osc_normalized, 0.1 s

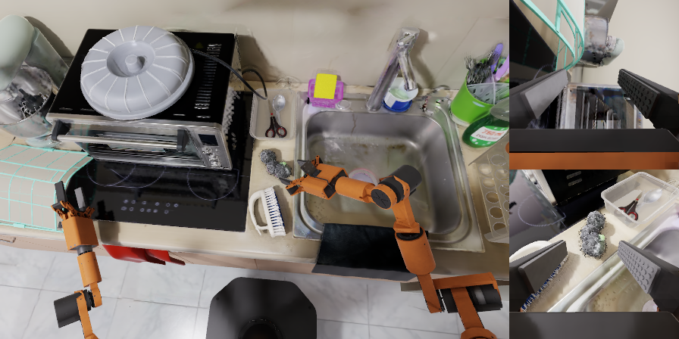R 531 -59 236, 45 54 -71, 77 -64 0, 70. L 426 581 264, 87 48 10, -15 6 99, 71. Camera 176 -14 1037, 40 7 -91, 9 -100 -4

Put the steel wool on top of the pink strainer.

[-0.039, -0.067, 0.123, 0.000, 0.000, 0.000, -0.99, 0.000, 0.000, 0.000, 0.000, 0.000, 0.000, -1.00]
